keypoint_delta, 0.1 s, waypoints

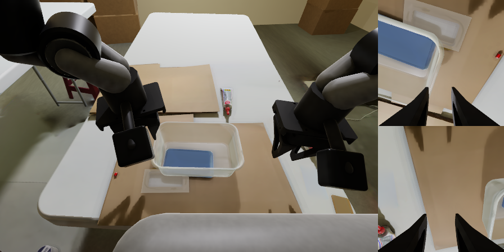R 178 279 198, -8 100 0, -99 -8 10, 31. L -80 274 232, 13 99 7, -95 14 -27, 25. Base. Camera 365, 1 73 69, 100 -1 0

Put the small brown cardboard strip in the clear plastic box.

R522500490500501501492499499 L499500499494500496501500504 B500500500
